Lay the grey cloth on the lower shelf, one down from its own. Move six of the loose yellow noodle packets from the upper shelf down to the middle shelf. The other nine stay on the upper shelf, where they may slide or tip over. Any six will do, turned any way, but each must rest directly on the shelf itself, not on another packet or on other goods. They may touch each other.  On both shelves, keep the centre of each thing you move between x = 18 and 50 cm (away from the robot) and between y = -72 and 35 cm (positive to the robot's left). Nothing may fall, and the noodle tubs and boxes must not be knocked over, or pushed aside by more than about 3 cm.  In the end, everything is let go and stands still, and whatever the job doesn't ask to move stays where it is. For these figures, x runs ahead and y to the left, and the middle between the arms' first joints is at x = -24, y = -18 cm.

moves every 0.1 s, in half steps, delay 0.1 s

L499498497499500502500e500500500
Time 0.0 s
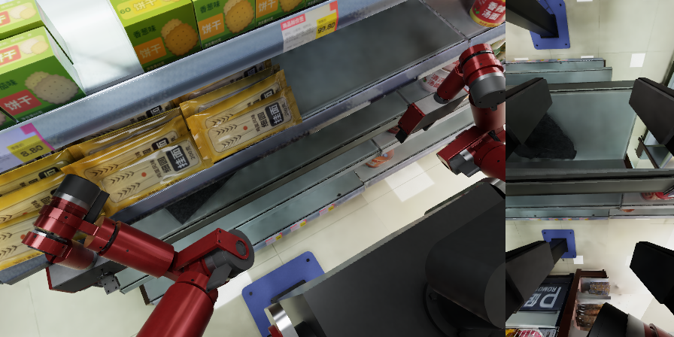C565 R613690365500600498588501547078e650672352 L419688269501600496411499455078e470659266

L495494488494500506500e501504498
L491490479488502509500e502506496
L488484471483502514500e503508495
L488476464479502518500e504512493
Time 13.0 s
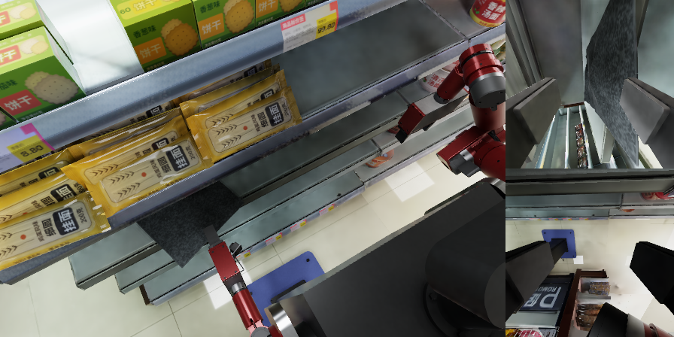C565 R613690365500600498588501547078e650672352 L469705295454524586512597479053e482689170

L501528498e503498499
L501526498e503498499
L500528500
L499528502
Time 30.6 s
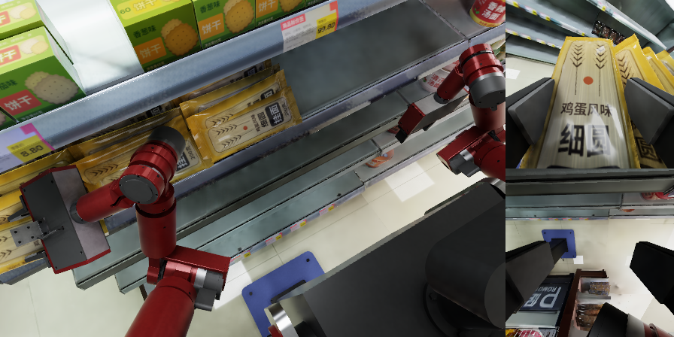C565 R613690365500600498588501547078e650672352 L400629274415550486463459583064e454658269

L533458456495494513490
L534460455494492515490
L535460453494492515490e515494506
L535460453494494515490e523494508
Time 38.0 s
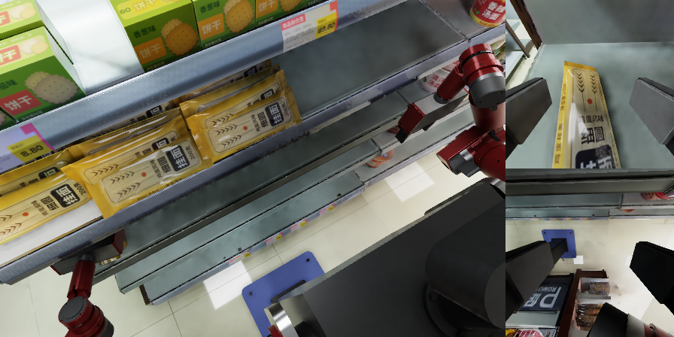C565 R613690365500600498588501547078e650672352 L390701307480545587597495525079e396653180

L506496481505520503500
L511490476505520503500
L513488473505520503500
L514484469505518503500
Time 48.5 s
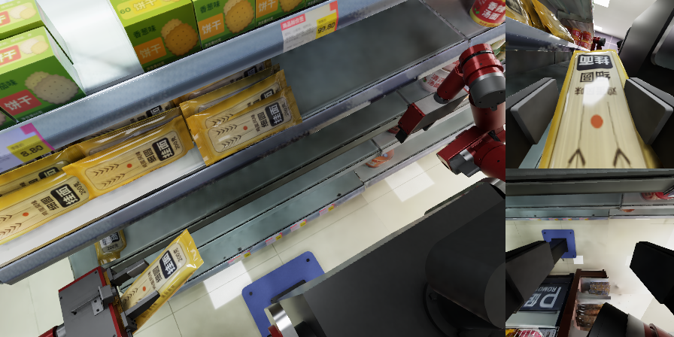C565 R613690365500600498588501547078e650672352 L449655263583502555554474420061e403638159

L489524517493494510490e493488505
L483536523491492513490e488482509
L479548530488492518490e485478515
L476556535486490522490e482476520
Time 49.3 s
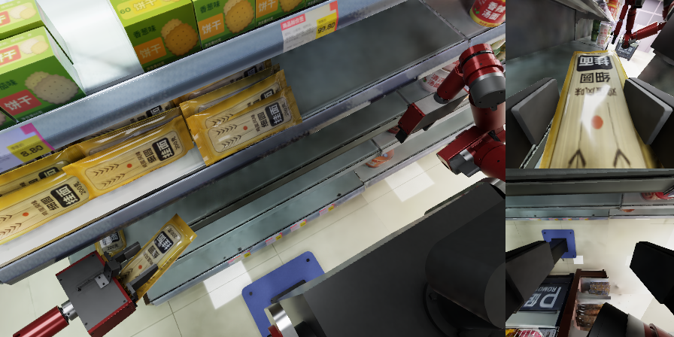C565 R613690365500600498588501547078e650672352 L436677280565538566575485435060e396630169

L468562558492488532490e478486549
L472560564496488532490e478494554
L476550573501488528490e481504560
L483542577505488525490e484514562
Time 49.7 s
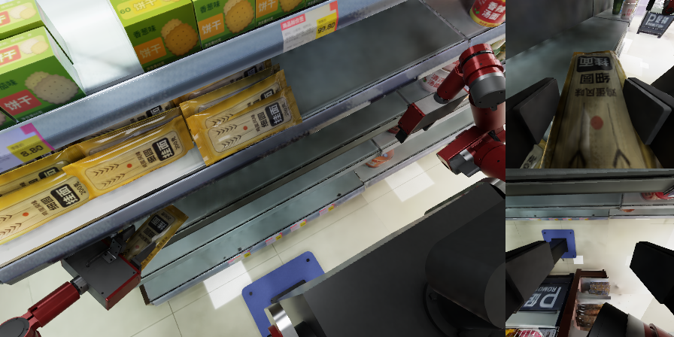C565 R613690365500600498588501547078e650672352 L429687293548551571582501443060e392630178

L496538578506488522490e489524562
L503528582508486518490e493534562
L510520583512484516490e499542561
L515512581515482510490e505552557
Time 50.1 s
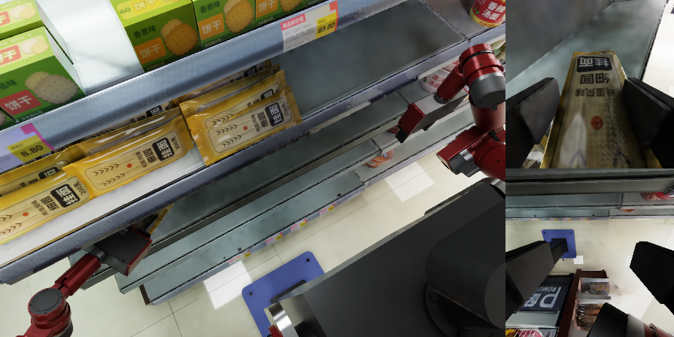C565 R613690365500600498588501547078e650672352 L426693314527550582588521458059e391637192

L518506576514478503490e512558554
L517504569514474499490e519564549
L516502559514474496490e527570542
L511504547513470493490e534572534
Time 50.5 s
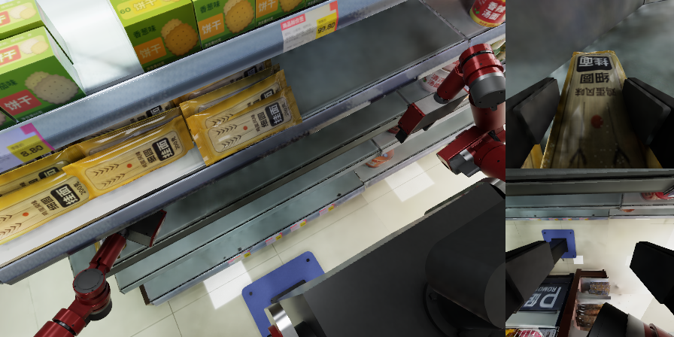C565 R613690365500600498588501547078e650672352 L427692329508540591595525481059e396651202

L501508535510466490490e539574525
L495514522508466486490e544572519
L488522509504464484490e546568511
L481528497501464485490e549564506
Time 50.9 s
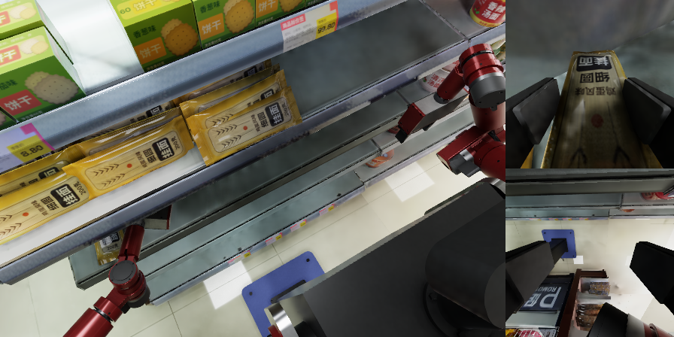C565 R613690365500600498588501547078e650672352 L423694333487535593598518507060e403663205

L480534487499466486490e550560500
L478540477497466485490e549554497
L481544472495468484490e549546494
L482544470494472485490e544540494
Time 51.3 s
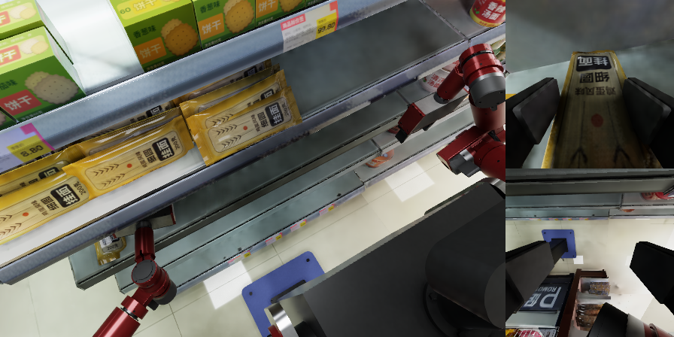C565 R613690365500600498588501547078e650672352 L417701328467539586594508533060e413675205

L485540469492476489490e538532493
L490534472494480490490e531524494
L495524479497486494490e522516496
L498516487497492496490e513510498
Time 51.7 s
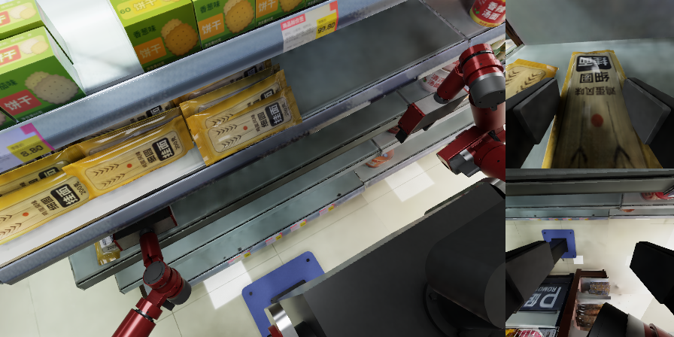C565 R613690365500600498588501547078e650672352 L414708322456545578588503548059e420680204

L502506496e504504500
L502502501
hold
hold
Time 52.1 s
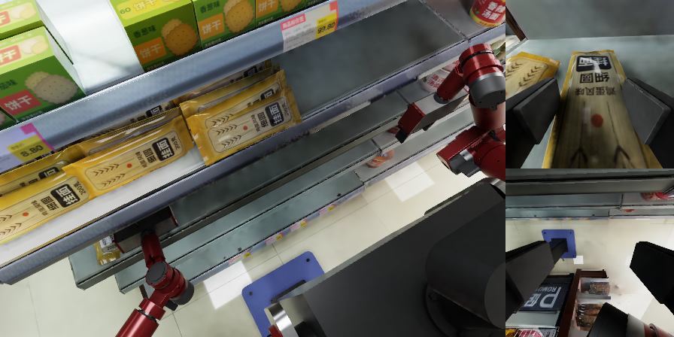C565 R613690365500600498588501547078e650672352 L414709322456545577588503548059e421681204

hold
L500508500
L500514500
L500510500498500499520
L500504500498500499520
L500500500500502500509
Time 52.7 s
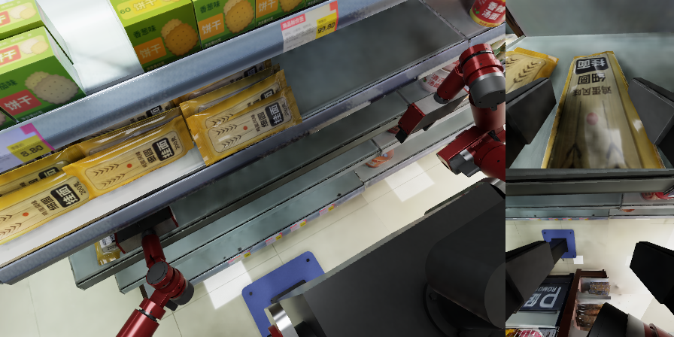C565 R613690365500600498588501547078e650672352 L414711322456546577588502548079e421681204

hold
hold
hold
L502492501
L500482500
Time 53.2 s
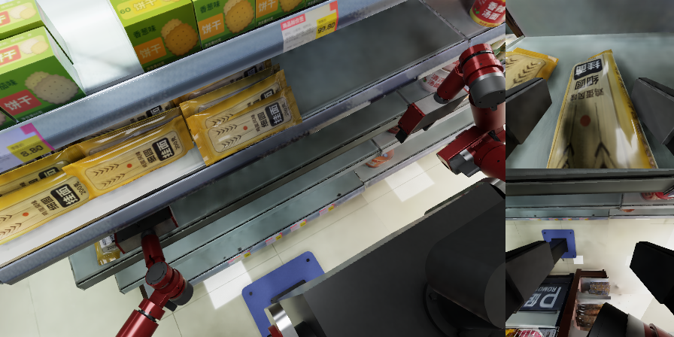C565 R613690365500600498588501547078e650672352 L414710322457546577588503548079e420681203

L506464489
L511450479
L515448456509508505500
L517448432517516507500
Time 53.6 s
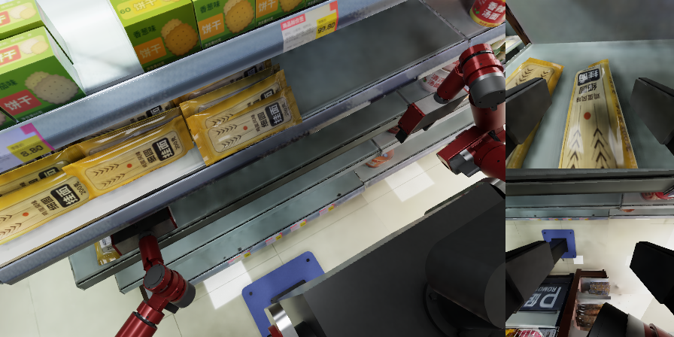C565 R613690365500600498588501547078e650672352 L417698315459541582590502544079e418678195

L513456418515516506500
L512456420517516507500
L512458420517518507500
L511460417515518506500
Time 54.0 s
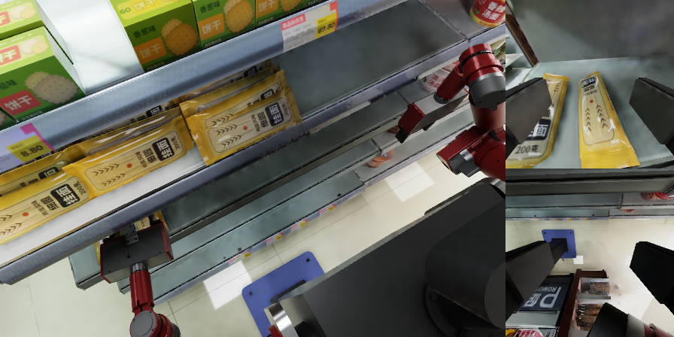C565 R613690365500600498588501547078e650672352 L420688301468528591594501533079e415669175

L513458418514516508500e502424392
L513460418514516508500e503416402
L515460417515516506500
L514460419512518507500
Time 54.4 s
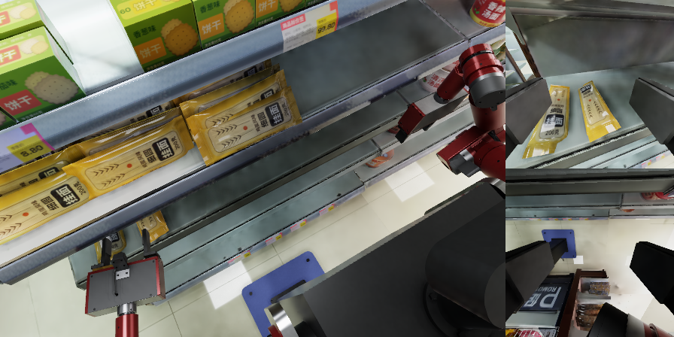C565 R613690365500600498588501547078e650672352 L423676284479512597598501521079e414653156

L509484455504512505500
L502504488
hold
hold
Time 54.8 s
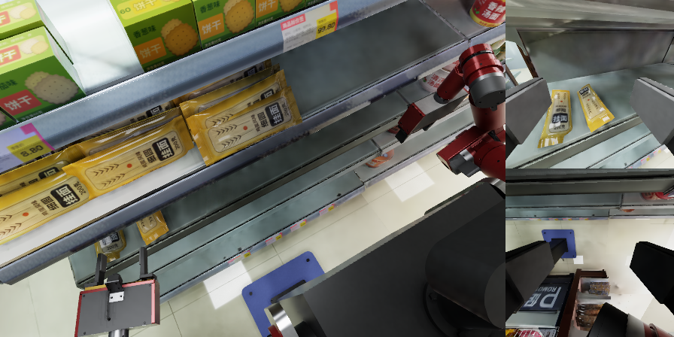C565 R613690365500600498588501547078e650672352 L424674278484510598599504516079e411641151

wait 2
R496500498e497500501
R488496498501504503500e494498503
R475492496500506504500e488496505
R464488492501508507500e482494508
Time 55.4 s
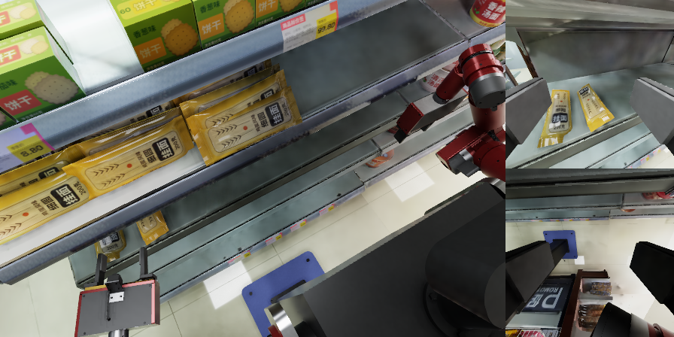C565 R610690365499600498590502544078e649672353 L424674278484510598599503516079e411641151

R454486489499512511500e477494508
R447482485498514512500e472492510
R441476479498514512500e466488511
R436474475498516512500e463486514
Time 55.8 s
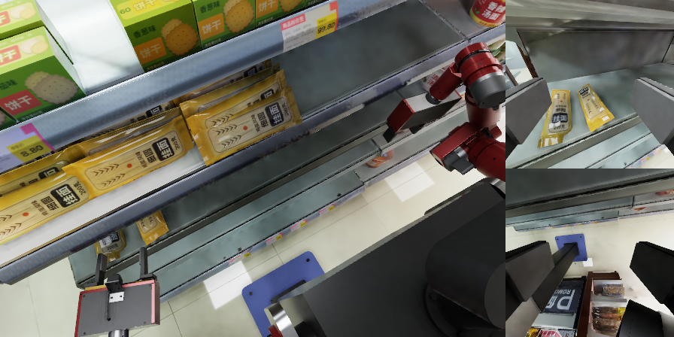C565 R599686361490599497593511534078e643670355 L424674278484510598599503516079e411641151

R432470470495518513500e461484513
R431468465493518512500e457480513
R433466459493518512500e457478513
R436462454492518511500e455478512
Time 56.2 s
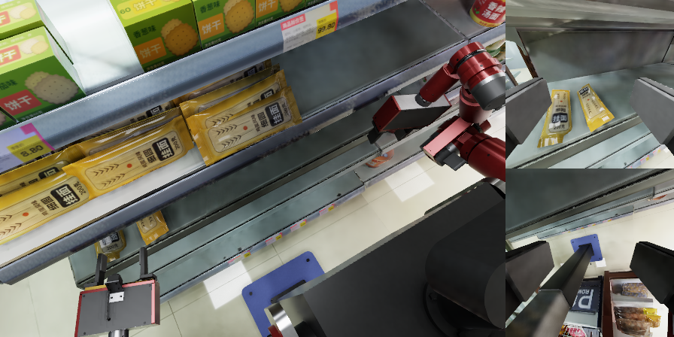C565 R582678352478597494596522517078e633665358 L424674278484510598599503516079e411641151

R438462450490518510500e453476511
R442464448490516510500e456474510
R450464445489516508500e457472508
R458466443488516505500e458472507
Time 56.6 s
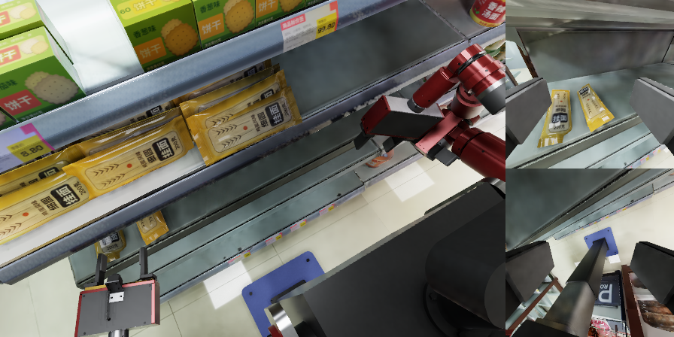C565 R570670340471595489596529500078e624660360 L424674278484510598599503516079e411641151

R463468443489516503500e459472505
R469472444488514500500e461472504
R474474447488512500500e467474502
R480478453491512500500e470476502
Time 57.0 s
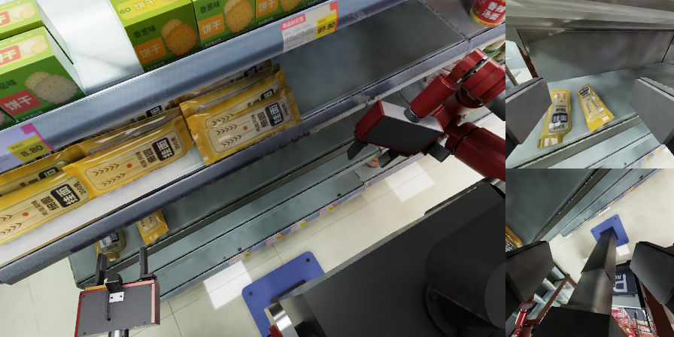C565 R565665329469594484595529488078e617655360 L424674278484510598599503516079e411641151

R484482457492510498500e472478501
R489484462494508499500e478480499
R493488471496508500500e482484499
R495492479496506498500e487490500
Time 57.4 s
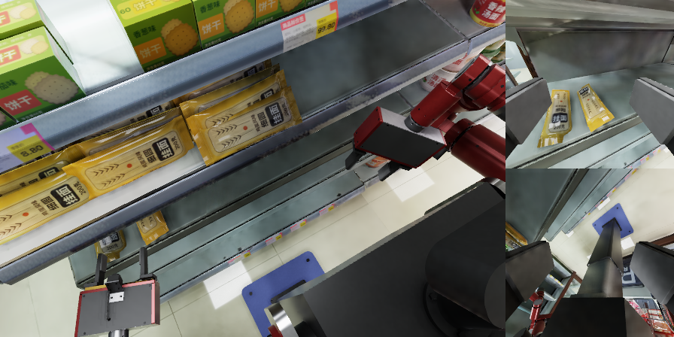C565 R562662321468593481594528479078e612651361 L424674278484510598599503516079e411641151

R498496487e493494501
R497498496e497498501
R500500500
hold
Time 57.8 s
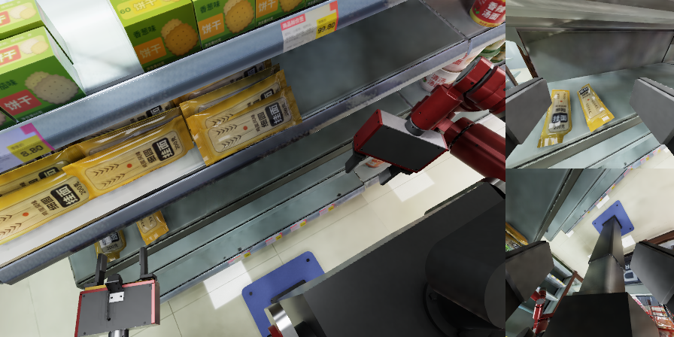C565 R562661320469593481594527478078e611650360 L424674278484510598599503516079e411641151

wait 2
Re500502500
R496498500497504501500e500502500
R492496498495510502500e498502499
R488496498493514501500e495502497
R483494498493518501500e493502496
R481492497490522501500e491502495
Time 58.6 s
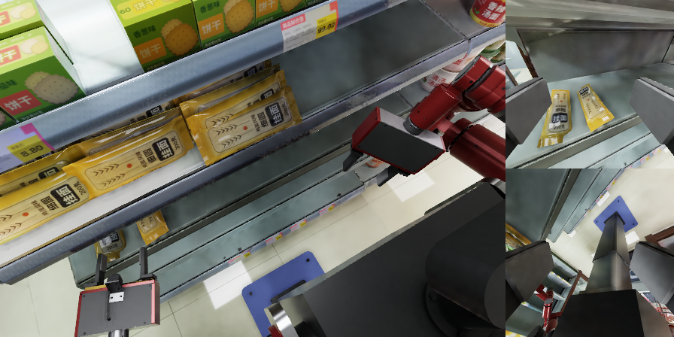C565 R558660319465592480590526464078e610650360 L424674278484510598599503516079e411641151

R477492497487524502500e492504493
R472490496486528501500e490504493
R471488495484532500500e489504492
R469486494481534501500e489504492
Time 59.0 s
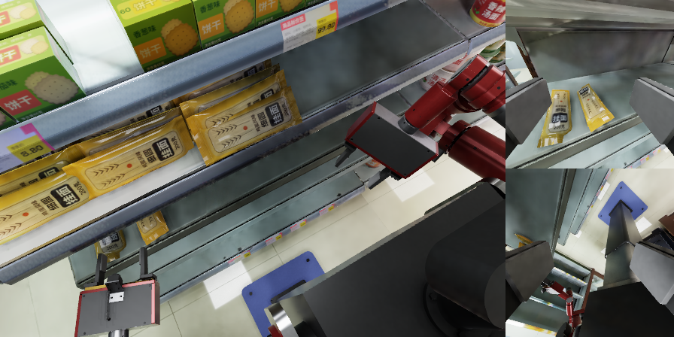C565 R553658319460589478580522445078e608651358 L424674278484510598599503516079e411641151

R468486496478536502500e489506492
R465484497477538501500e488506489
R463482496475540500500e483504489
R461482497473542499500e484506487
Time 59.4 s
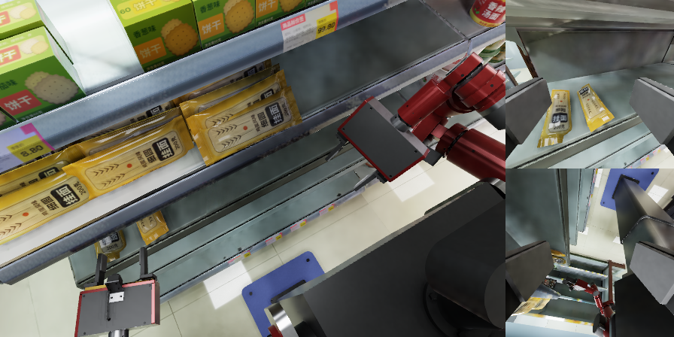C565 R544654318451584476556508417078e605652356 L424674278484510598599503516079e411641151

R460482499470542500500e484506487
R460480499470544502500e486506488
R459478500469546499500e484506487
R459478500467546498500e484504484
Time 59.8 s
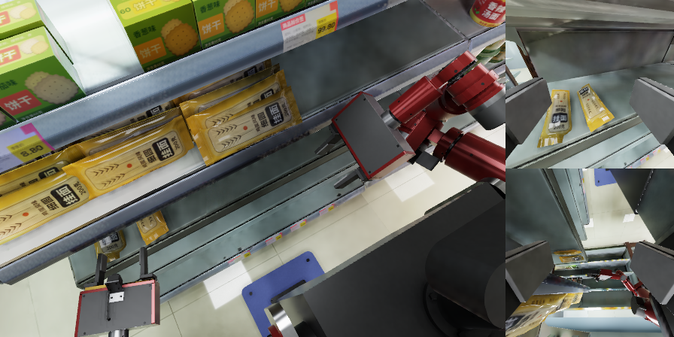C565 R535649318443578475523486404078e602653353 L424674278484510598599503516079e411641151

R459478500463546501500e484508484
R458478502462544500500e486508483
R457478504462544500500e484506484
R459478505460546499500e484506482
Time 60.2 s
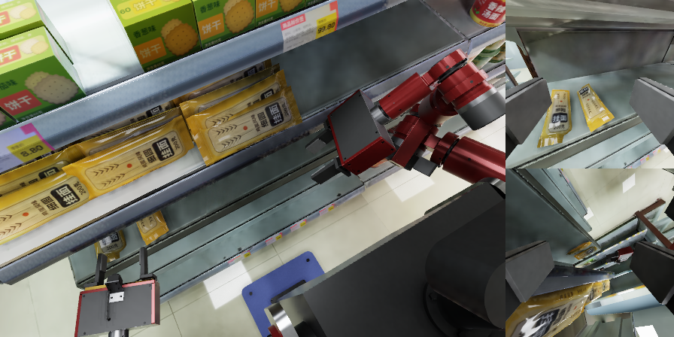C565 R527644319434571475493461408078e599654350 L424674278484510598599503516079e411641151

R460478506458544498500e483506482
R462478507460542499500e483506482
R462480507460542499500e484506482
R462480507457542499500e486506483
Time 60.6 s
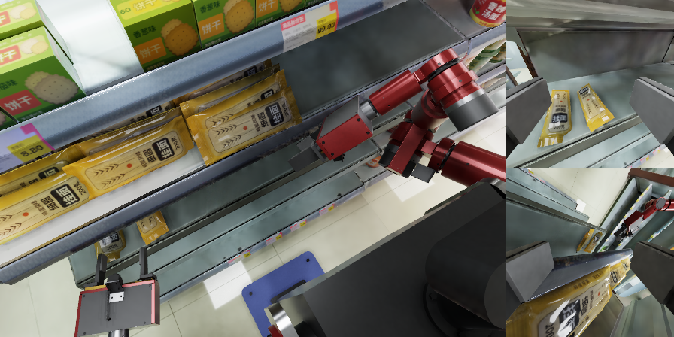C565 R518640321427564477464435433078e595655346 L424674278484510598599503516079e411641151

R466480509457540499500e487506482
R467480510457538499500e485504481
R467480510457538499500e485504481
R469484511459536500500e487504482
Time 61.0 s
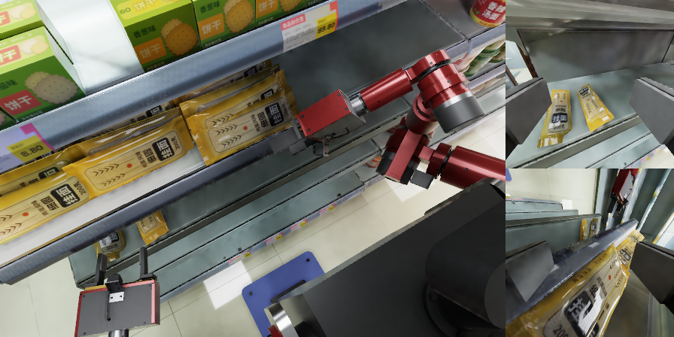C565 R509634324419556481448418478078e592657342 L424674278484510598599503516079e411641151

R470484509461532501500e489504483
R472486510461532501500e488502484
R474486511462530500500e488502484
R476488510463528501500e488502484
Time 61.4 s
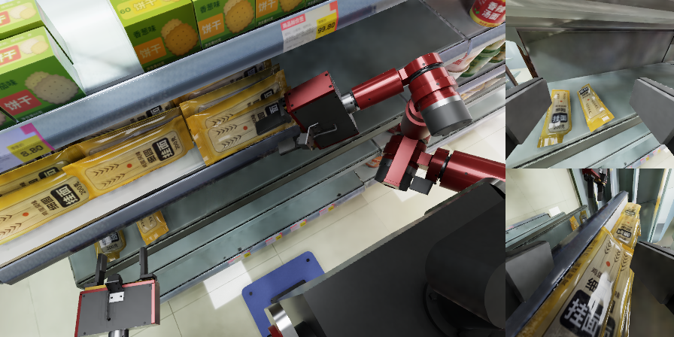C565 R503631327415550486448416517078e590657339 L424674278484510598599503516079e411641151

R479486509465526501500e491502484
R482490508468524501500e490502485
R482490508470522502500e492502486
R485492508471518503500e492502486
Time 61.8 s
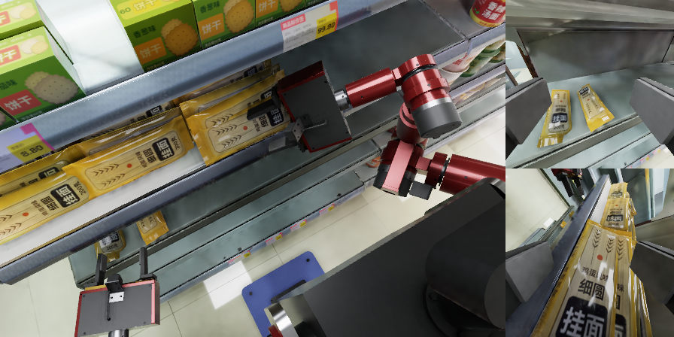C565 R500629329412547489454423543078e588658336 L424674278484510598599503516079e411641151

R485492508474518502500e492502489
R487492507477516501500e493500492
R490494506481512501500e493500492
R491496504486510501500e495500493
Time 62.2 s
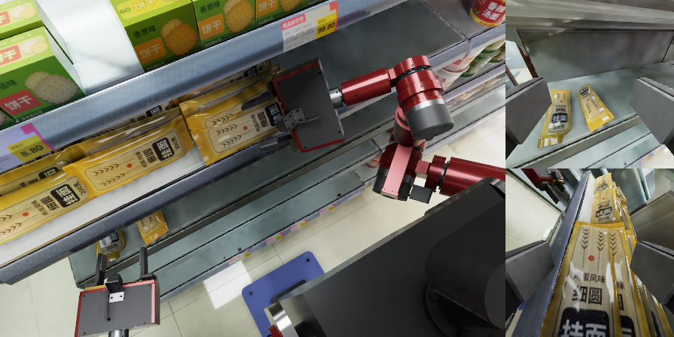C565 R497627331410544492461431562078e587658334 L424674278484510598599503516079e411641151

R494496503488508500500e497500494
R496498503491506500500e497500496
R497498501495504502500e499500497
Re501502498
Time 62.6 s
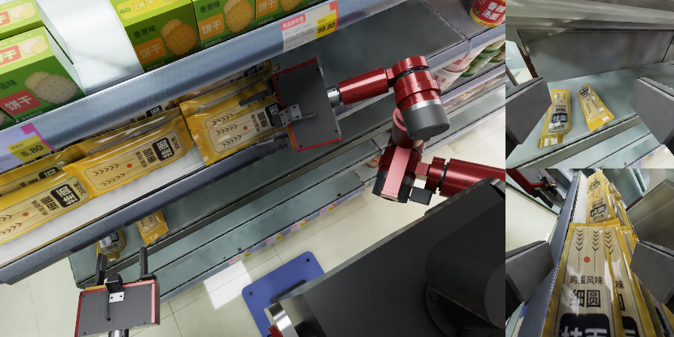C565 R496626331410542494465436568078e586658333 L424674278484510598599503516079e411641151

hold
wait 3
R499510502497500496500
R500522504492500493500
R497522510495500497500
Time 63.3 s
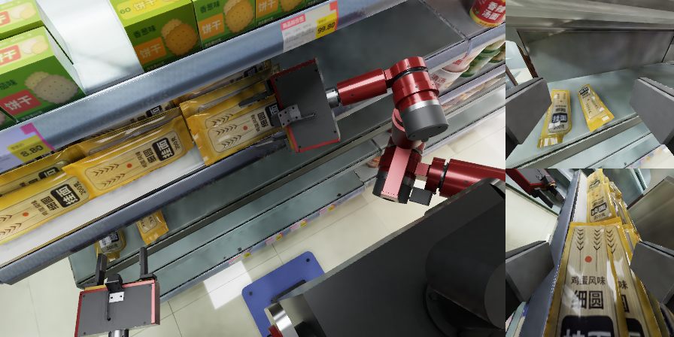C565 R496629332411544492463438570078e587659333 L424674278484510598599503516079e411641151

R495518513e517508514
R495520513e518508517
R496520516
R495514509
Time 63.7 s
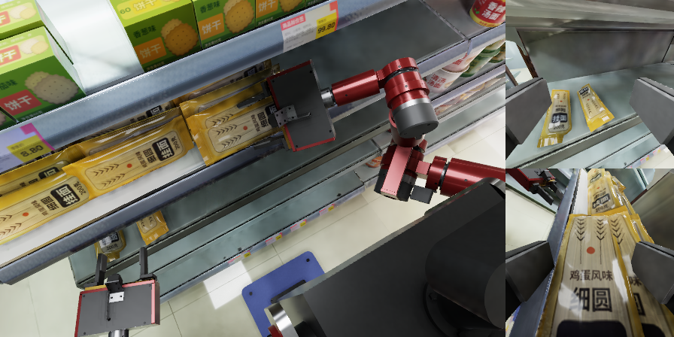C565 R495633334411544492464439570078e589660335 L424674278484510598599503516079e411641151

R497510505
R498506504500500500492
R499504502500500500492
R499504502500500500471e508498511
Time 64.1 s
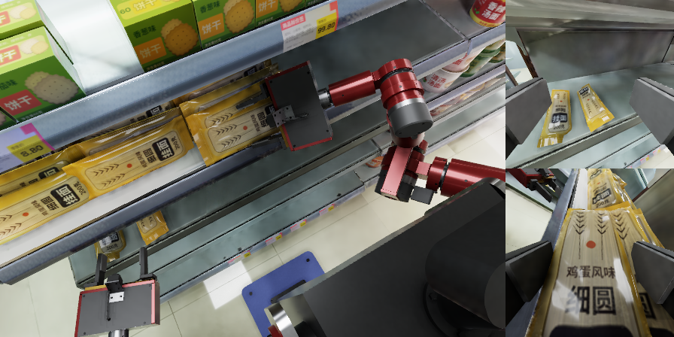C565 R494634335411544492464439570072e590661335 L424674278484510598599503516079e411641151

R499502502500500500473e508498511
R501502503501500498478
R502502501501500498478
R501500503500500500478
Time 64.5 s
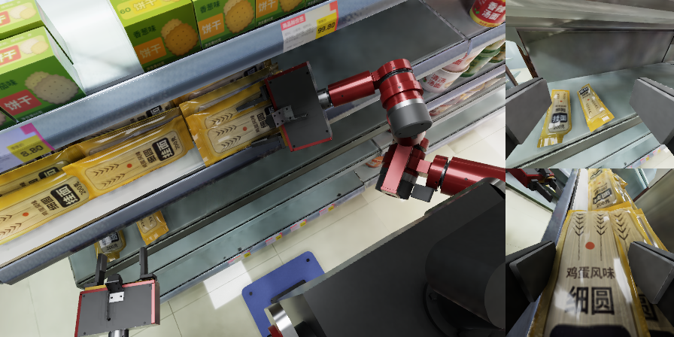C565 R494634335411544492463439570067e590661336 L424674278484510598599503516079e411641151

R504494497
R505488491
R508472481
R512460474
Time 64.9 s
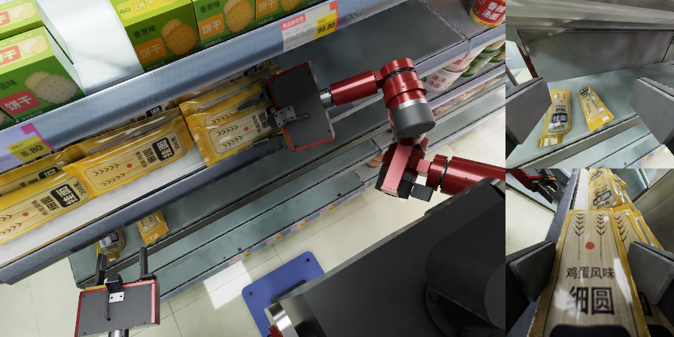C565 R495631333411545492463439570067e590660336 L424674278484510598599503516079e411641151

R535452465499494506490
R559448459495490513490
R564448462492490514490
R562450461493488512490
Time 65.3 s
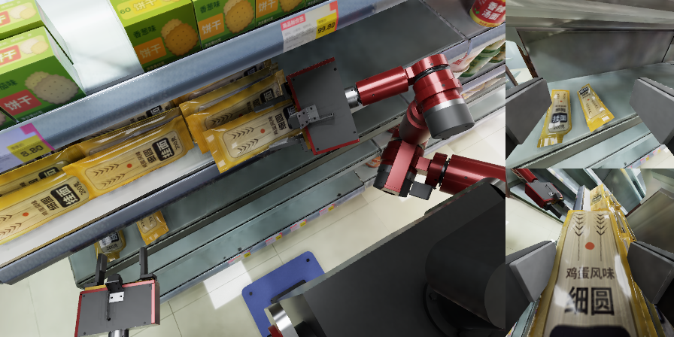C565 R506621325409538485463439570067e588658336 L424674278484510598599503516079e411641151

R562448461492488514490e488496489
R563448459492490514490e483494486
R534468475497494510490
R507490495
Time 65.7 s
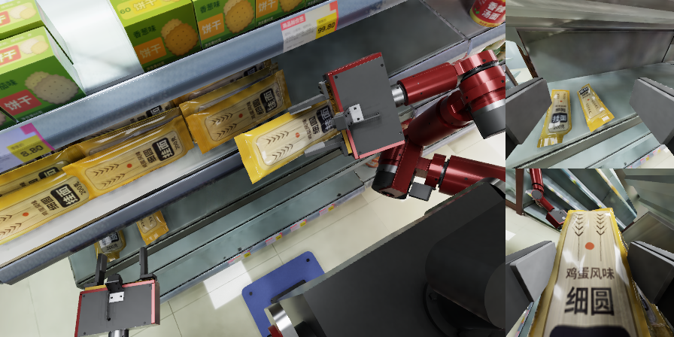C565 R517612317407529477463439570067e587658335 L424674278484510598599503516079e411641151

hold
hold
hold
R500508500496500498490e503504499
R502534501488498493490e516526495
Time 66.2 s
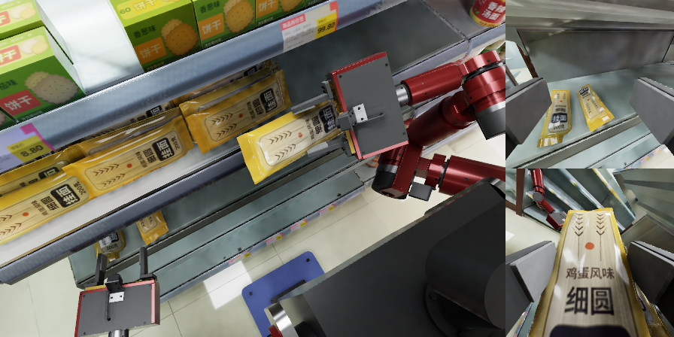C565 R517612317407530477463439571067e588660334 L424674278484510598599503516079e411641151

R505566498476494489490e533554486
R510594494465494485490e551576473
R517612486455494482490e565588460
R525622475451492480490e579592447
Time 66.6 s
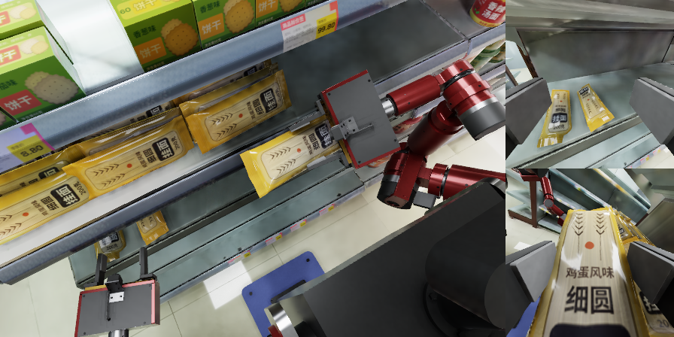C565 R520633314413531462453467582067e600674327 L424674278484510598599503516079e411641151

R533622464448492479490e587586436
R541614454447494480490e591576429
R541600449450496482490e590562426
R540582451457496483490e579544434
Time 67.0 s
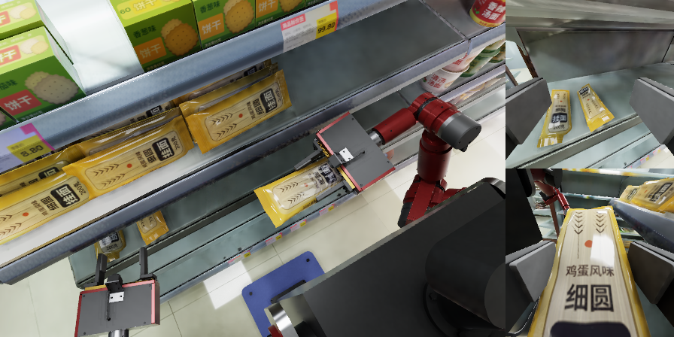C565 R527653305418526449447502585068e614687317 L424674278484510598599503516079e411641151

R533558461466496486490e560528448
R520534477481498492490e535514469
R507514490493500496490e514506487
R502502496
